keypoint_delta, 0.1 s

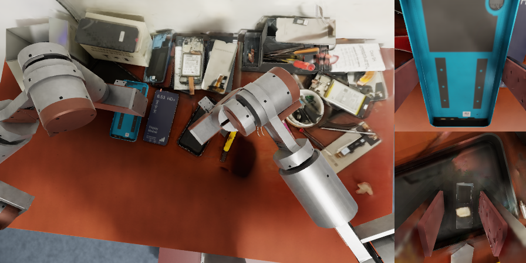R -14 644 124, -17 96 20, 77 0 64, 32. L -237 577 132, -1 100 0, 98 1 -20, 76. Camera 661, -8 99 12, 100 8 0

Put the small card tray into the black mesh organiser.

R500502500503500503497500497 L500500500494500501505500498
